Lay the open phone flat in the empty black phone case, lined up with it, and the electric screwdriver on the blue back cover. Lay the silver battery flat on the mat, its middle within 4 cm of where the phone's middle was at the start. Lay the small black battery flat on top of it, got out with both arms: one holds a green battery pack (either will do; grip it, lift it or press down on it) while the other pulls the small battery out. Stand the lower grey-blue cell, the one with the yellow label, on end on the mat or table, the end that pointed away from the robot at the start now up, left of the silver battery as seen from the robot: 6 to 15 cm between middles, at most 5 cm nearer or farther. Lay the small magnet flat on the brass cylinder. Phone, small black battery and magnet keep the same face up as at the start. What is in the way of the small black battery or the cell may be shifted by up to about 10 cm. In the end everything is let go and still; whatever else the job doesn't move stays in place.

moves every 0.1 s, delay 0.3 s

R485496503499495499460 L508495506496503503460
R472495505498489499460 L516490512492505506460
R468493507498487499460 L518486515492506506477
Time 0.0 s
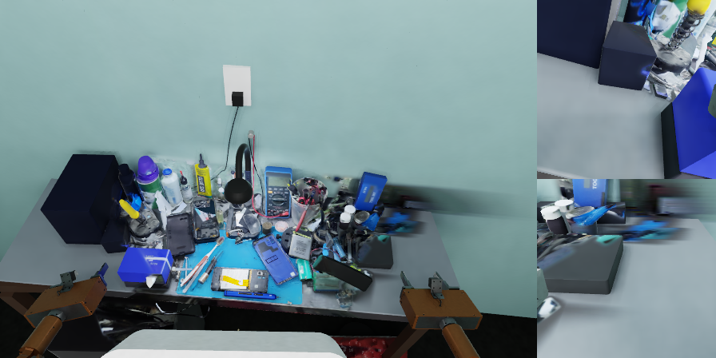C547 R605714360499534594600502500084e615701209 L380717364502537593595471509084e379704214

R469493507498488499476 L518486515492506506493e460509545
R468493507498488499491 L518486516492506507500e459508552
R469493507498488498500 L517486516493506508500
R469492507498488498500 L518486515493505507500
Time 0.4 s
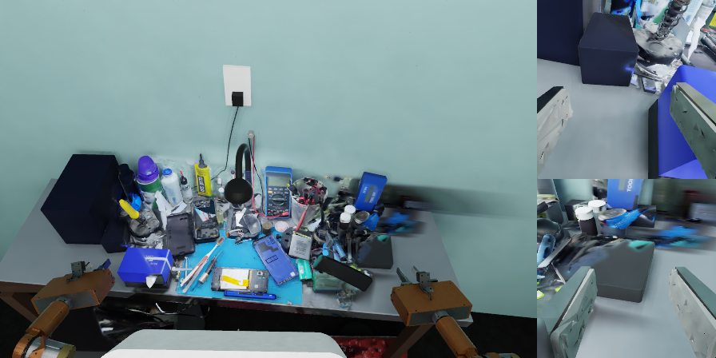C547 R594712363486536592599500515031e623702215 L387715368505548587598479506044e374708226

R467492508498487499500 L518486515492505506500
R468493508498488499500 L518486516492506506500e494502562
R469493508498488499500e505506536 L518488516492506506500e498499562
R468492507497487499500e504506538 L518490516492505506500
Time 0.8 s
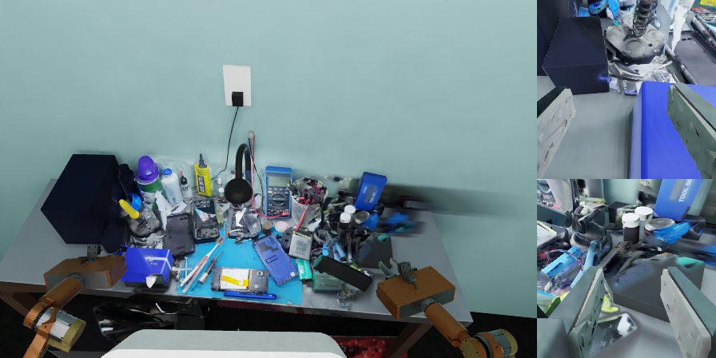C547 R578707366468539586594499535026e632704230 L396709375507561579600491499042e365712252

R468492507497488499500 L519491516492505506500
R468492508498488499500 L519494517492499503500
R467492508498487499500 L520497517491494500500
R469491507498488499500 L521498516491493499500
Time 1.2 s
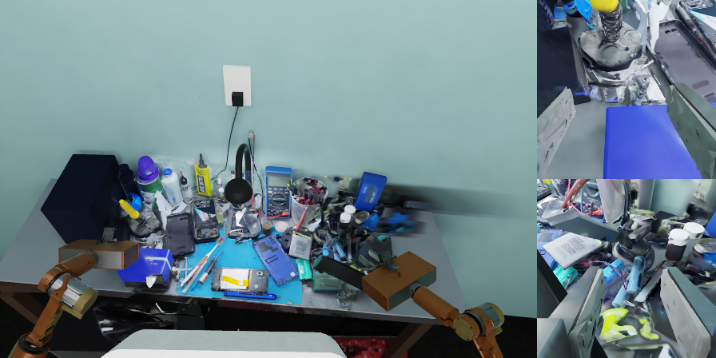C547 R564703370454543577586499552026e636706246 L404705381508571570600499491042e369711276

R471490502497488497500 L523500518490491499500
R472489496495487495500 L526504521489490499500
R481491497497490496500 L520502516492493499500
R486491494496491495500 L519502515492493499500
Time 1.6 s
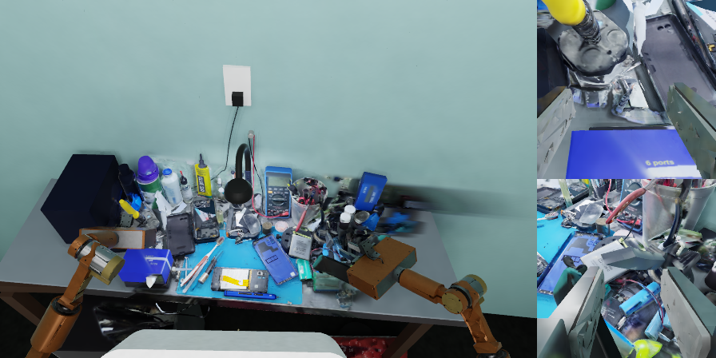C547 R550700371441547566574499567026e637706263 L413706388501581559600499501042e380708294

R486491488493490492500 L523505518489491499500
R490491492495492493500 L519502515492493499500e514482530
R490493492495492493500 L519502515492493499500e511480530
R487496488493490492500 L522506519489491500500
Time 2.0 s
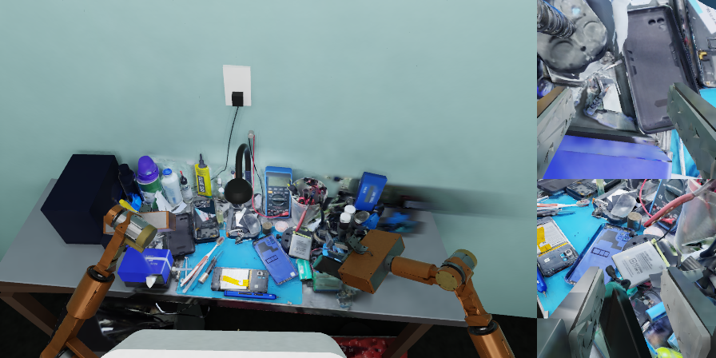C547 R543696368437557552563499578026e636703280 L423708395495589546599499513042e393702308

R488495493495492494500 L519502516492493500500
R486503493496492492500 L508499507497497500500
R480509490495490488500 Le490497506
R477516492495489486500 L498500501e485498505
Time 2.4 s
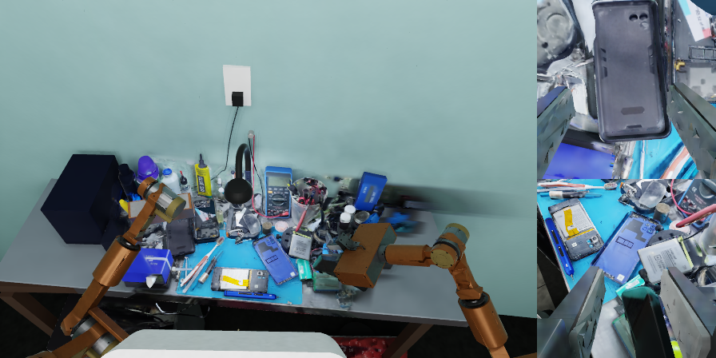C547 R538693364437567540552498585026e633699296 L432710401492594534598500522042e400695319

R475522494496489487500 L496500501
R484516496497493492500 L497500500
R484517497497494492500 L498501500
R478524495496491488500 Le489498504
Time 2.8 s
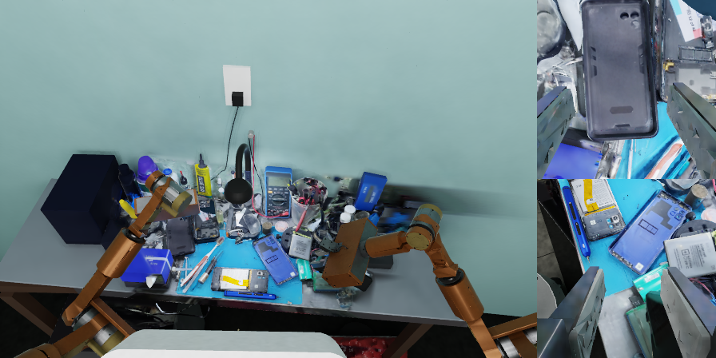C547 R530699361445579527540497592026e626696309 L432710401492594533597500523042e400692322

R483517496497493491500 Le488498505
R485515497497494492500e472501507
R483519496496493491500e468501506
R482518494496493492500
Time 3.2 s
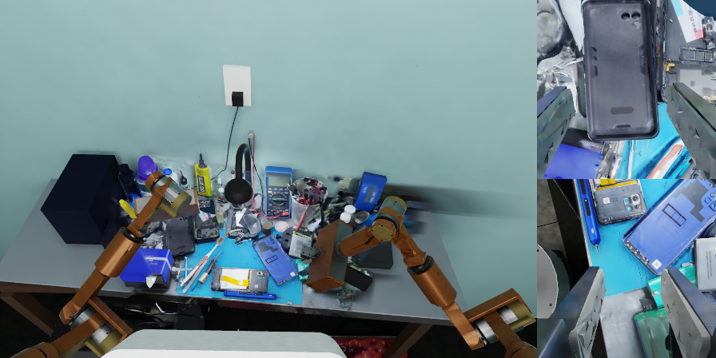C547 R521707359455588516527496596026e615693317 L432710401492594533597501523042e399692323

R490510497498496496500
R492508498499497496500 Le490497504
R492510498498497495500e480503499 Le490497504
R491509497498497496500e478504496
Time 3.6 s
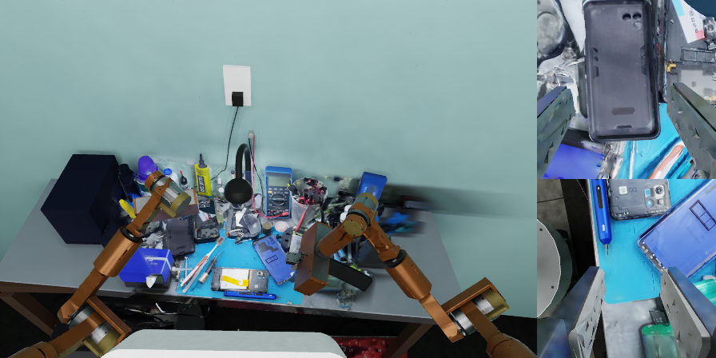C547 R517714358464593509519498598026e605693320 L432710401491594533597501524042e397692323

R493508497498498497500
R494507498499498497500
R496506498499498497500
R496505498e487504494
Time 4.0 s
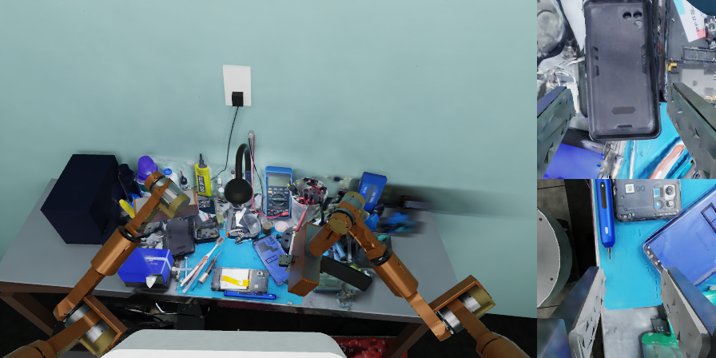C547 R514717358469595506515498599026e599693321 L432710401492594532597501524042e395691324

R496505499499499498500e486506492 Le492498503
R496506498498499498500 Le492498503
R496505498498498498500
R498503498
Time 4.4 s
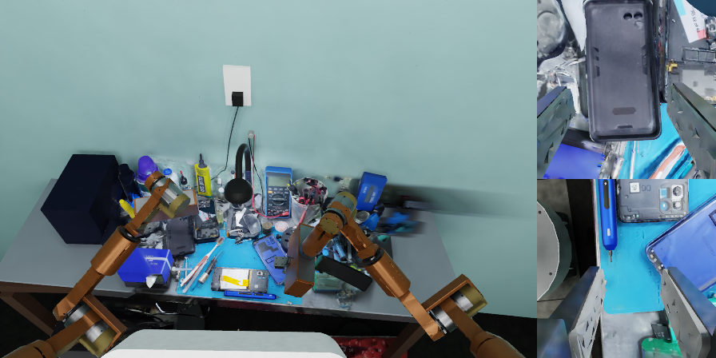C547 R513718358473596505512498599026e595693321 L432710401491594532597501524042e395691324

R499502498e494505493
R500502499e495505493
R499502499
hold
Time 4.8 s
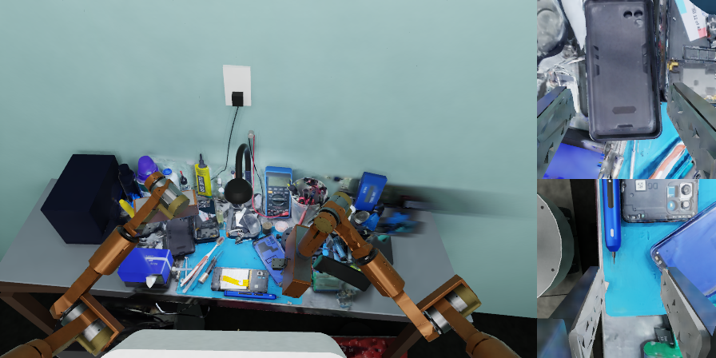C547 R512719358475597504510499600026e593693320 L432710401491594532597501524042e393691325

hold
hold
R504507495499504496500 L505501495499508500540
R508513490499507491500 L510503490499515501540
R509516488498507489500 L511504489499518501523
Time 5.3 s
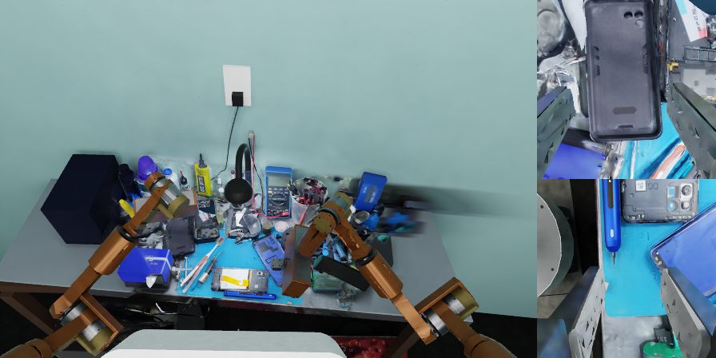C547 R512720357475597503510499599026e591694319 L432710401491594532597501524042e393691325

R508516489498507489500e484506490 L511506488498518501500
R508516490498507489500e483506489 L511505489497517501500
R508517489498507489500 L511504488497517501500
R505517493499505493500 L511504488498518501500
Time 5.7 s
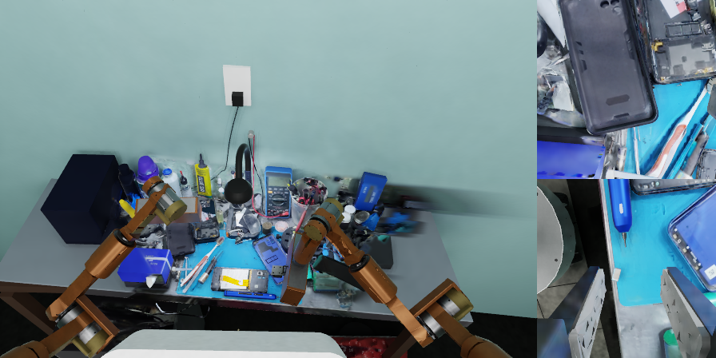C547 R515725353489599503520499598026e588695317 L436711397498595532600502500083e391692324

R503517496499502497500 L511505488498518501500
R502517499 L511505489498518501500
R500517501e497508487 L511504489498518501500
R500510500e495507488 L511504488498517501500
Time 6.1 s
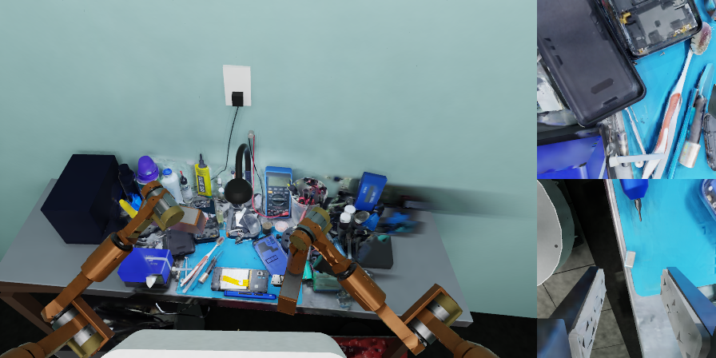C547 R518732350500600501528499596026e584697314 L441713391505596528596503473083e388692323

R499503498 L511504488498517501500
L511504488498518501500
L511505489498518501500
L511505489498518501500
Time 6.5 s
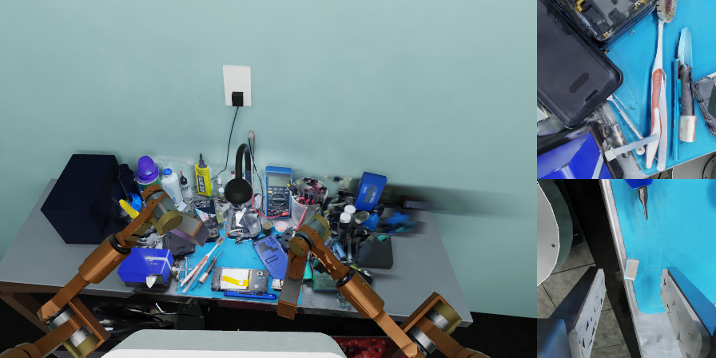C547 R518737350500600500528499596026e584699311 L446715386510597523586503449083e386692323

L511504488498517501500
Re496503494 L511504488498517501500
Re495503493 L511504489498518501500
L511505489498518501500
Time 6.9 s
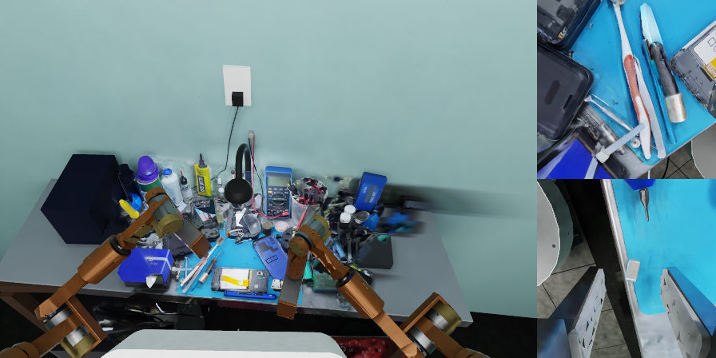C547 R518737350500600500528499596026e583699311 L451717381514598517569503427083e385691324

L511506489498517501500
L511506490498518501500
L510507491498518501500
L512511490499517502500
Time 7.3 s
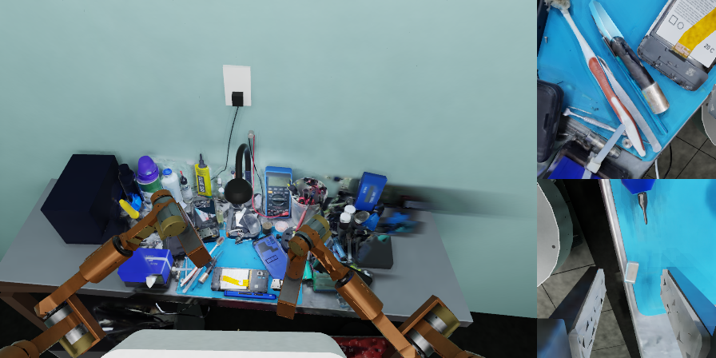C547 R518737350500600501528499596026e582700310 L455719376516598510547501412083e385690325

L514514489499517503500
L513515491499516503500
L511513494500514503500
Re496502495 L508512495500511502500
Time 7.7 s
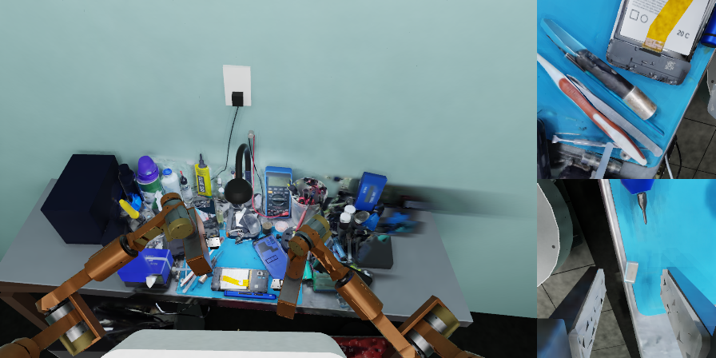C547 R518737350500600501528499596026e582700309 L460724372515599504522501402083e386689327

Re496502494 L504506497500506501500
L503505498500504501500
L505506497500505501500
L505506497499506501500
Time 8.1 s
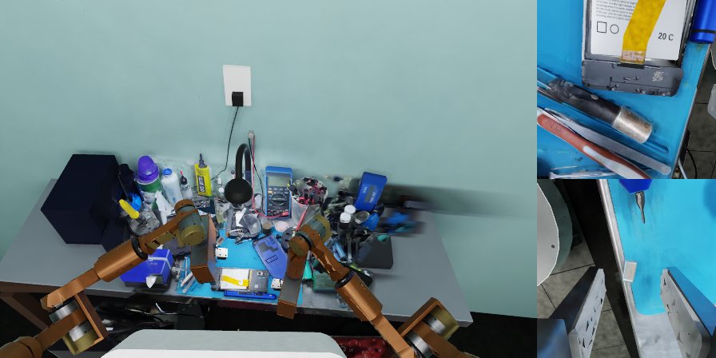C547 R518737350500600501528499596026e581700309 L463728370513599502507501400083e388688327

L503505498499505501500
L503504499500503501500
L503504499500503500500
L503504498500504500500
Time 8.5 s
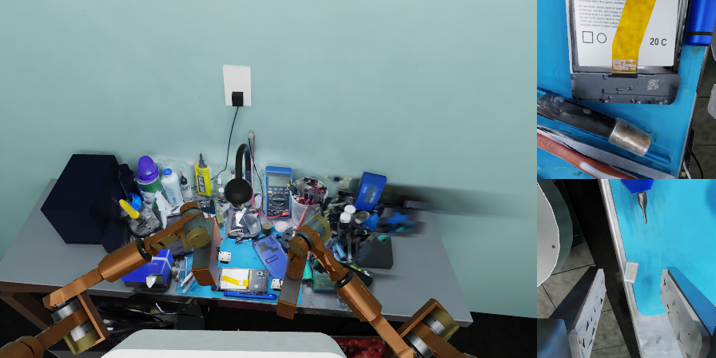C547 R518737350500600501528499596026e581700308 L464730369511599500500500400083e389688328

L502504498500504501500
L501502499
hold
hold
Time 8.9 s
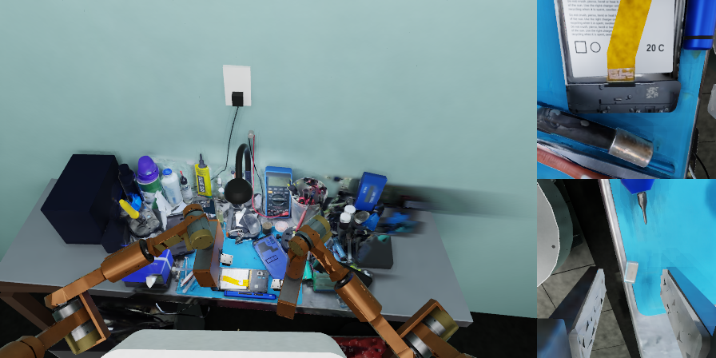C547 R518737350500600501528499596026e581701308 L466732368510599500494500400083e390688328

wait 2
R501503500499501500494 L501507501
R501505501498502501494 L501511501
R501505501497502501500 L500511501500501500500
R501504500497502501500 L500509500
R501503500 L501506500
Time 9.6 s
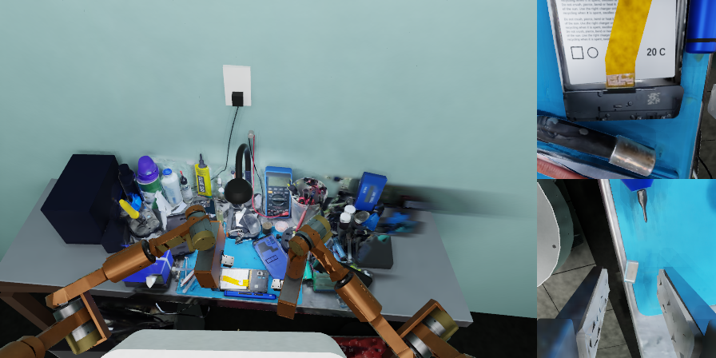C547 R518738350500600499529501596021e581701308 L467734368510599500493500400083e390688328

R501502500 L500505500
R500502500 L500505500
R500503500 L500505500
R500503500 L500505500
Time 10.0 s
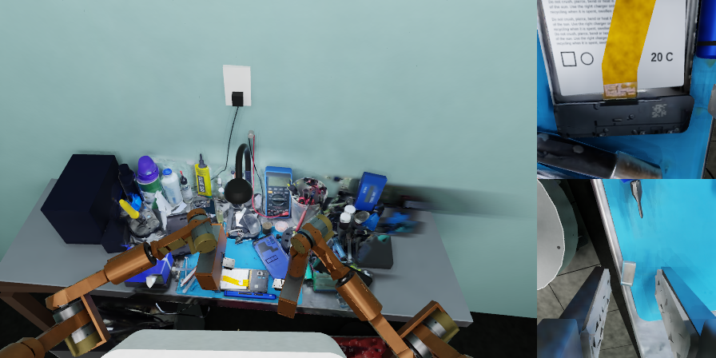C547 R518739350499600497531503595021e581701307 L467737368510599499492500400083e390689327

R500503500 L500506500
R500502500 L500504500
hold
hold
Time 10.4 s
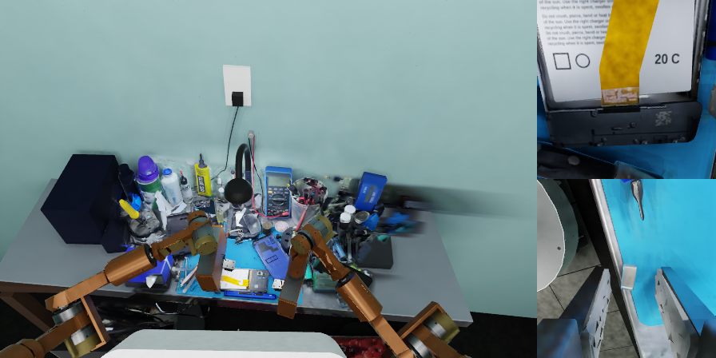C547 R518740351499600497531503595021e581701307 L467739368510599499492500400083e390689326

hold
hold
R500501500500500500479 L499501501
R500501500500500500479 L499502501
hold
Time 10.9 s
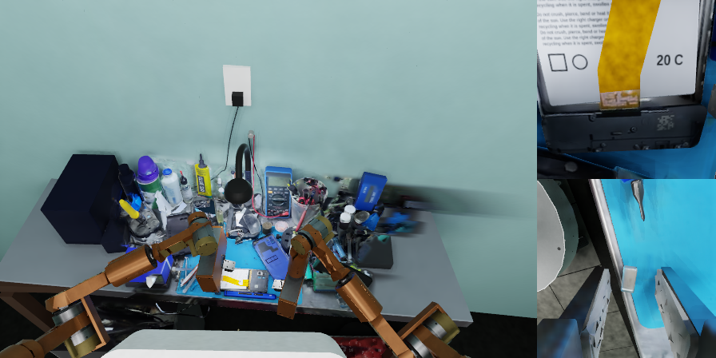C547 R518740350499600497531503595021e581701307 L467739368510599499492500400083e390689326

R500500500500500500495
R500500500500500500495
hold
hold
